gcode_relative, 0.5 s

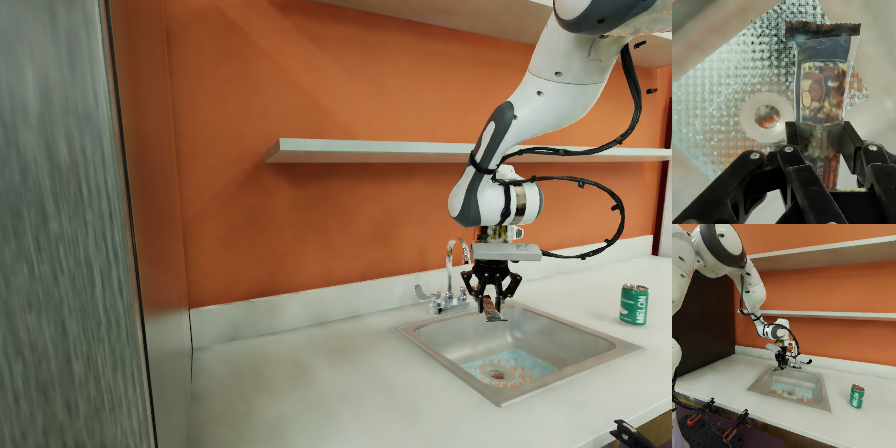R 530 -181 96, 1 0 -100, 57 82 0, 32. Camera -45 457 415, 92 -38 -13, -38 -92 -3

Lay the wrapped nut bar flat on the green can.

G91 G1 X-28.5 Y-137.9 Z29.6 A0.0 B0.0 C0.0 S0.3
